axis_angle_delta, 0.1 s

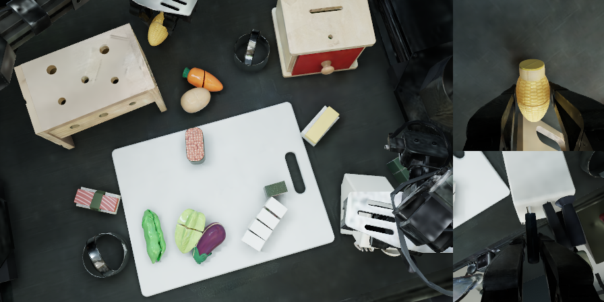R -187 -208 163, -17 0 -99, -48 -87 8, 12. L 301 18 30, -1 3 -100, -61 -79 -2, 35. Camera -115 -7 725, 19 -4 -98, -28 -96 -1

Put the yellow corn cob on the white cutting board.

right position: -1.9 0.8 3.0; rotation: 0.85 0.53 -0.09 0.9; gripper: 0.7
left position: -2.2 -0.9 4.9; rotation: -0.80 -0.27 0.53 1.7; gripper: 3.0
